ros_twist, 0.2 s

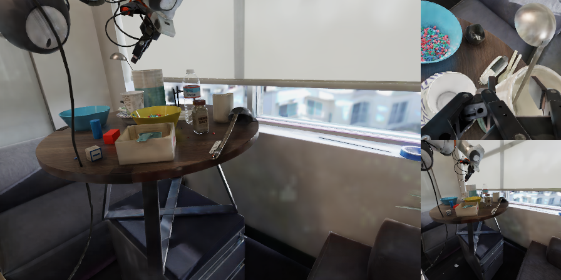R 678 172 245, -10 69 -71, 84 44 31, 45. Camera 66 -596 240, 76 54 -36, 56 -83 -5

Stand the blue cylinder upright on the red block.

twist: {linear: {x: -0.248, y: -0.051, z: -0.127}, angular: {x: -0.67, y: -0.30, z: 0.56}}
gripper: {position: 0.056}
